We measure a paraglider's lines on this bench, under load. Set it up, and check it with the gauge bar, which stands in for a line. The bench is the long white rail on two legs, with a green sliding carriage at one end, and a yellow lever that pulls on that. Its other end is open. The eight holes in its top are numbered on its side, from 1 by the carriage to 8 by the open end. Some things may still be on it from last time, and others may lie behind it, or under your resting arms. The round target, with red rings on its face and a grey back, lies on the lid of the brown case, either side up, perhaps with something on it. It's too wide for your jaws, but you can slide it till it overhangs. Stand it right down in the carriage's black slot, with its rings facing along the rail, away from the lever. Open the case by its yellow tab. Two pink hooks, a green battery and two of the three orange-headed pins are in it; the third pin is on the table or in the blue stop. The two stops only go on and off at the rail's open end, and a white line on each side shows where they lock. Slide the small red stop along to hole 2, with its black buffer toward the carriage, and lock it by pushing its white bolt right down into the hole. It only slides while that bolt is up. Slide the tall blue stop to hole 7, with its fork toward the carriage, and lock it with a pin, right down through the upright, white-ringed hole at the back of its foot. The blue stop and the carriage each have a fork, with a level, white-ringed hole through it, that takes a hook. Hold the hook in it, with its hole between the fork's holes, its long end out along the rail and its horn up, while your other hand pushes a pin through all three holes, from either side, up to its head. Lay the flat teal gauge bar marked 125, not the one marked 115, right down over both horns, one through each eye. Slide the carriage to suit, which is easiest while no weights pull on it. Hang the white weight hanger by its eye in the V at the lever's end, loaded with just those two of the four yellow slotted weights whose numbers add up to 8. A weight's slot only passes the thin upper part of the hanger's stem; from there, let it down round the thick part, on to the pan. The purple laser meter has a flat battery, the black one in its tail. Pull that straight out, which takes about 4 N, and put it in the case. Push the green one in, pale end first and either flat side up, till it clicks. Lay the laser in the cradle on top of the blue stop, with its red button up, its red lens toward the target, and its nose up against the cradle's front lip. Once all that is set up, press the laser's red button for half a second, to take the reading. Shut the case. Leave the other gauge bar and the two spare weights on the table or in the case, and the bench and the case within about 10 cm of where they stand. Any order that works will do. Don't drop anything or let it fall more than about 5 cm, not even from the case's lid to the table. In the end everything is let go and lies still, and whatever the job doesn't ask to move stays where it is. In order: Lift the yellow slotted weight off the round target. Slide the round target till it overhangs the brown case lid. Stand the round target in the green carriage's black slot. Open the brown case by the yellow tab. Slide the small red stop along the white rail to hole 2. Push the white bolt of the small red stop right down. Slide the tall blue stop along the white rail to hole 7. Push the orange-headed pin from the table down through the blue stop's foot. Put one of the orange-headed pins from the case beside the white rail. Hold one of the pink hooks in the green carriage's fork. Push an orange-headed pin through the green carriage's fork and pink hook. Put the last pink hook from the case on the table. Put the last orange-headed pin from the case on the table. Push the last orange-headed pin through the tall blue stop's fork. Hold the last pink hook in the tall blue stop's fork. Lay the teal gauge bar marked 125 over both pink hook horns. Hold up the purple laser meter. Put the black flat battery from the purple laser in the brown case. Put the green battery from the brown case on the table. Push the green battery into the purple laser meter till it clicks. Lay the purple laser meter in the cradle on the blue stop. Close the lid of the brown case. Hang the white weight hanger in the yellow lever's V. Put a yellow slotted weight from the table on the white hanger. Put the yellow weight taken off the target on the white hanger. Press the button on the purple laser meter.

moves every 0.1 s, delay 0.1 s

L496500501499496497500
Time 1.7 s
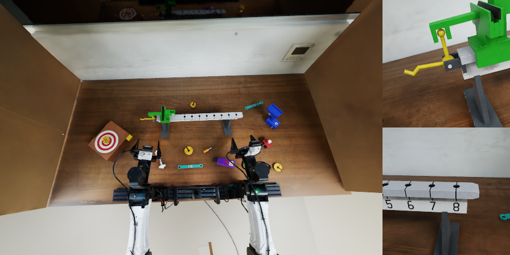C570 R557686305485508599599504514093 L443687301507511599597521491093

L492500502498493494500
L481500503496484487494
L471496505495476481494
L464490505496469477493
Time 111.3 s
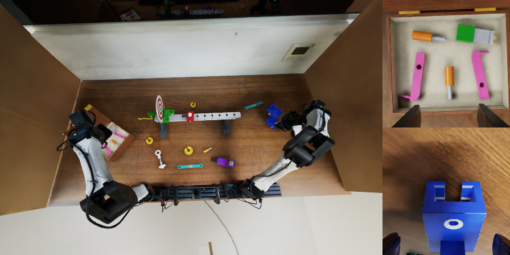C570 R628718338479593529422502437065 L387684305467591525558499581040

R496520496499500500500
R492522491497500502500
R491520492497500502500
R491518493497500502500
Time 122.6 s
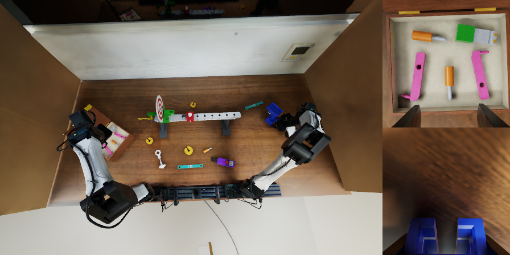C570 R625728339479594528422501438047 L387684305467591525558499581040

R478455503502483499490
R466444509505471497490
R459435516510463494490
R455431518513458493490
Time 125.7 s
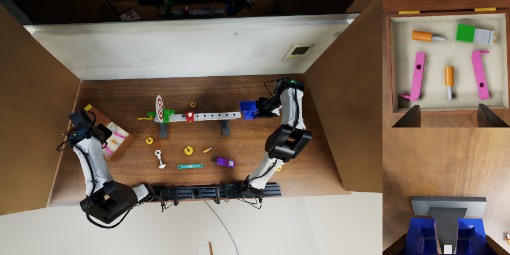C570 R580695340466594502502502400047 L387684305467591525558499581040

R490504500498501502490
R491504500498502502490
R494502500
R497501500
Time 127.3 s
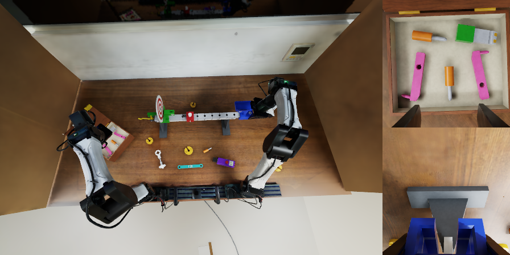C570 R573696340464593499501500400047 L387684305467591525558499581040

R490499499
R490499500
R489499500
R490499500
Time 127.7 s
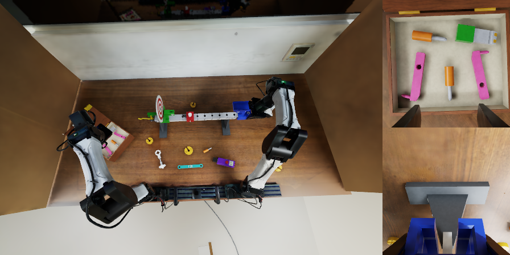C570 R571696340464593499501500400047 L387684305467591525558499581040

R491499500
R491499500
R491499500
R492499500
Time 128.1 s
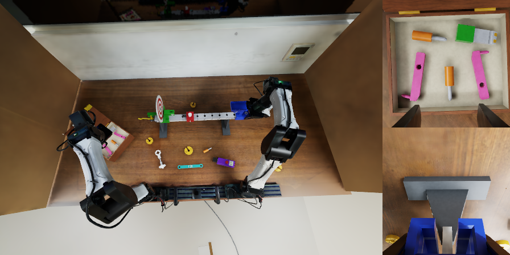C570 R567696339464593499501500400047 L387684305467591525558499581040

R492499500
R491499500
R492499500
R491499500
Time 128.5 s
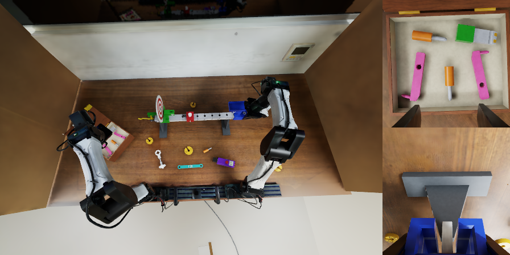C570 R565696339465594499501500400047 L387684305467591525558499581040

R491500500
R492500500
R493499500
R494499500
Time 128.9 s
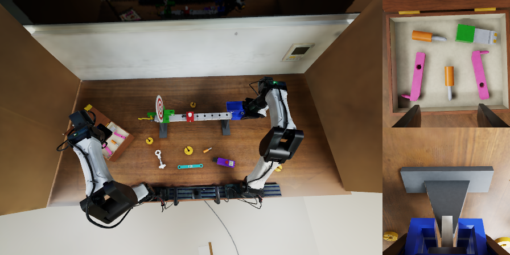C570 R563696339465594499501500400047 L387684305467591525558499581040

R495500501
R497500501
R498500501
hold
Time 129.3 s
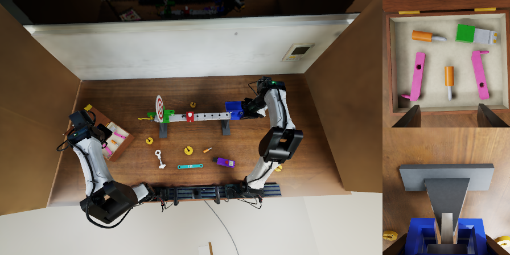C570 R562696339465594499501500400047 L387684305467591525558499581040

hold
hold
hold
hold
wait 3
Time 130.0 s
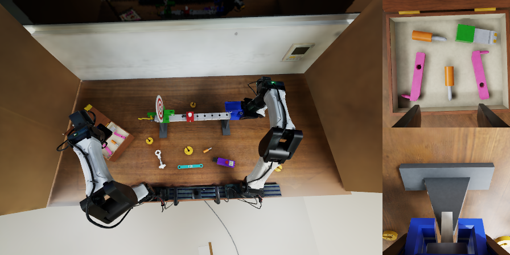C570 R561696339465594499501499400047 L387684305467591525558499581040

R498500500501501500506
R497500500
R491499500
R487499500
R482499500
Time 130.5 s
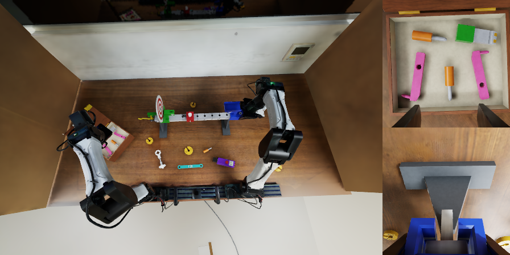C570 R559696339466594500501500400047 L387684305467591525558499581040

R481499500
R480499499
R480499499
R480499499
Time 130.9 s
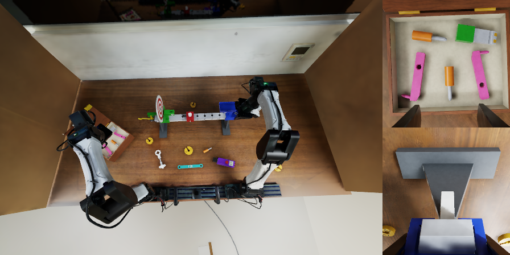C570 R553696339466594500501501400047 L387684305467591525558499581040

R482499499
R487499499
R489499499
R490499500
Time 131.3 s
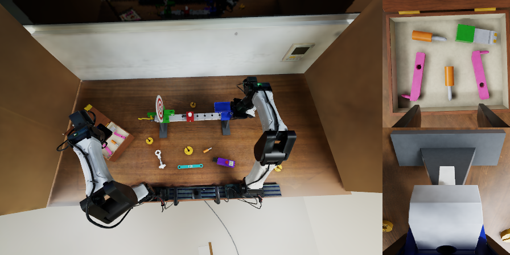C570 R548696339467594500501501400047 L387684305467591525558499581040

R490499500
R490499500
R493499500
R494499500
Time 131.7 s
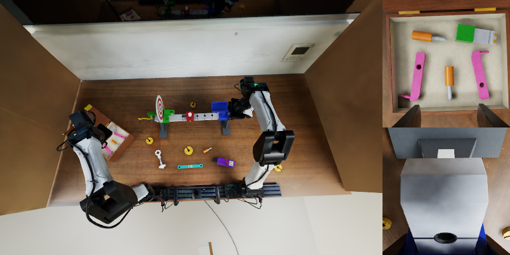C570 R545696339467594500500500400047 L387684305467591525558499581040

R493499500
R495499500
R497499500
hold
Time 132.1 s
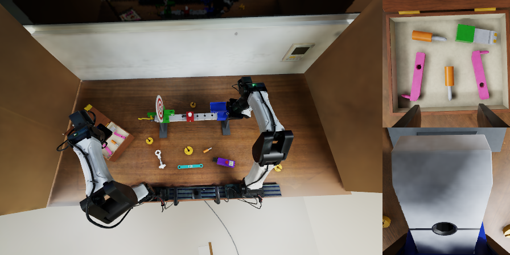C570 R543696339466594500500500400047 L387684305467591525558499581040

hold
hold
R500499501501500501532
R499499500501500501532
R501500497499500500517
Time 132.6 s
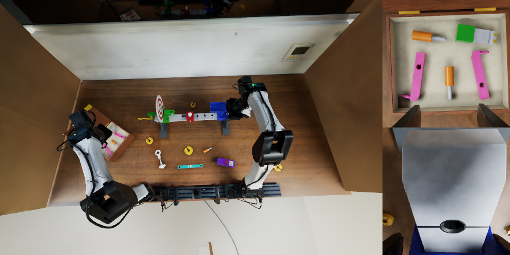C570 R542696340465594502499502400078 L387684305467591525558499581040

R502500497
R502500498
R502500499
R502500499
R502500499
R502500499
R502500500
R502500500
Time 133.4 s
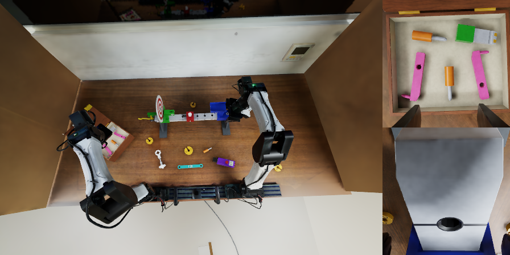C570 R542696339465594502499501400078 L387684305467591525558499581040

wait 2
R504493501
R508486501
R516469499503497500500
R522456498506494501500
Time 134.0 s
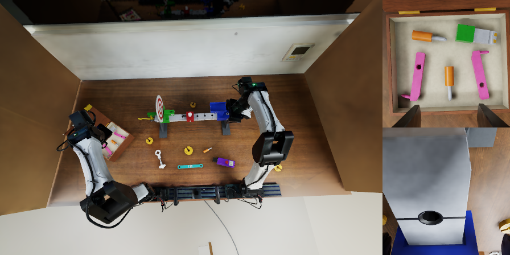C570 R543692336465594497501497400078 L387684305467591525558499581040

R527461487510488501488
R527470478513482501488
R522483471511480501473
R518494469508480501479
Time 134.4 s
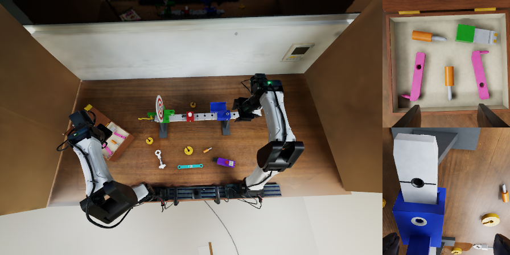C570 R551680329465594503513508401056 L387684305467591525558499581040

R516502467507479501474
R515503464507477501483
R513505456509471501492
R510508450511465501500
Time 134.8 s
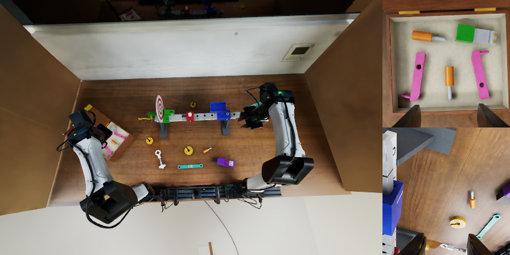C570 R555680318464593501531513406030 L387684305467591525558499581040

R504514454511460501500
R499517462511457500500
R494520471509456499500
R492522477508456498500
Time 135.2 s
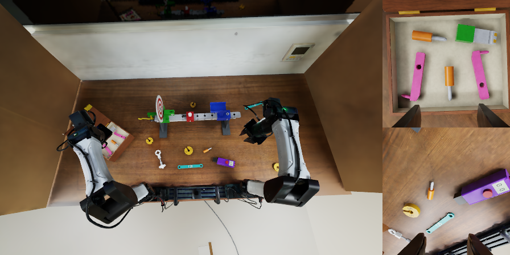C570 R556683301464593497562521425030 L387684305467591525558499581040

R488522483507456498500
R487522486506456497500
R485522489505457497500
R485522491505457496500
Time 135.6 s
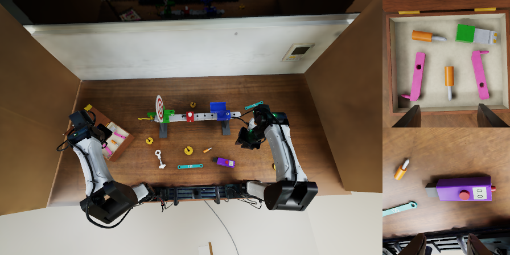C570 R551690294471595487591523466030 L387684305467591525558499581040

R484523493504458496500
R483523494504458496500
R483524496502459495500
R482525496501459495500
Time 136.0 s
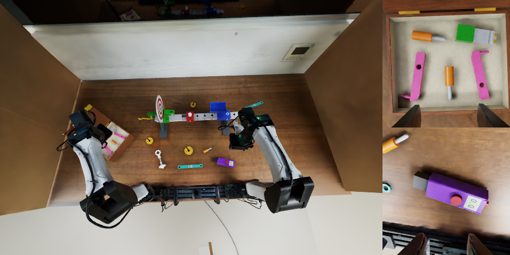C570 R544695291482597483597520510030 L387684305467591525558499581040

R482526496499459494500
R482526494499459494500
R482526494499459494500
R482525493499459493500
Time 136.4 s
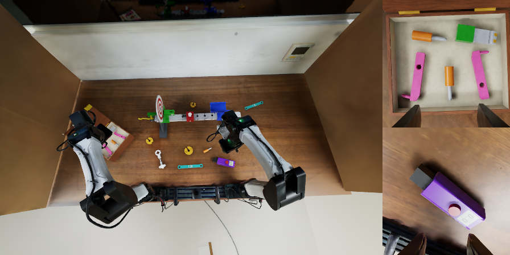C570 R538700290493598481587515546030 L387684305467591525558499581040

R482525493499459493500
R481524494499460493500
R482523495499460493500
R482523495499460492500
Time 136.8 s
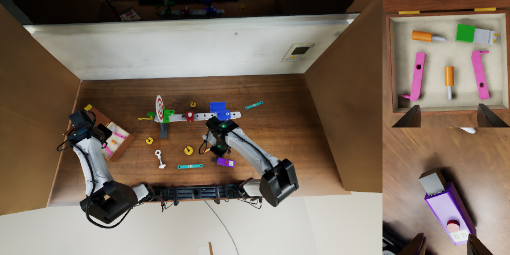C570 R530706287508598484556509582030 L387684305467591525558499581040

R481521496499459492500
R480520498499459492500
R479517502500459492500
R476513507502460492500
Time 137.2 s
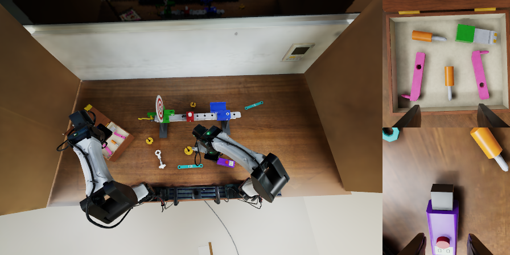C570 R525711285520597489522507597030 L387684305467591525558499581040

R471507515504459493500
R468503521505459492500
R471509524505462492500
R475517525504465492500
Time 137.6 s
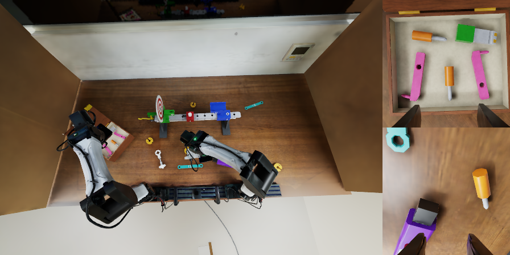C570 R516712289528596505476501597030 L387684305467591525558499581040

R488522519502477493500
R497522513500486494500
R501515508499493496500
R503513503498497496500
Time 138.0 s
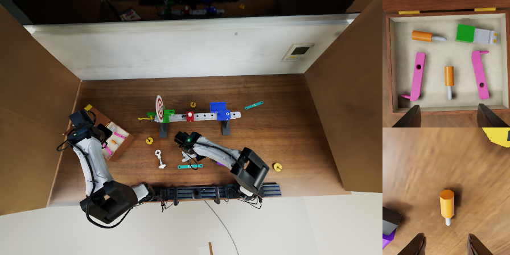C570 R512716294529595514458499591030 L387684305467591525558499581040

R504513501498499496500
R503513500498500496500
R503513500498500496500
R503513500498500497500
